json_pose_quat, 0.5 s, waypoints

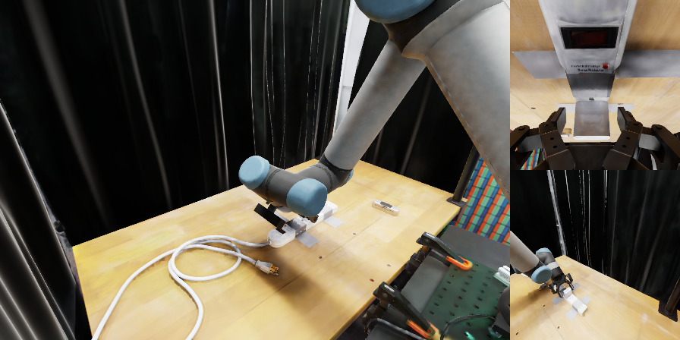R 516 -6 51, 0 -71 -71, 100 0 0, 63. Camera 109 530 515, 69 -57 -44, -63 -78 1
{"arm": {"position": [0.516, -0.006, 0.051], "rotation": [0.270, 0.655, 0.652, -0.271], "gripper": 0.063}}

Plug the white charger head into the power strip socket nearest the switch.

{"arm": {"position": [0.516, 0.012, 0.081], "rotation": [0.269, 0.653, 0.654, -0.272], "gripper": 0.077}}
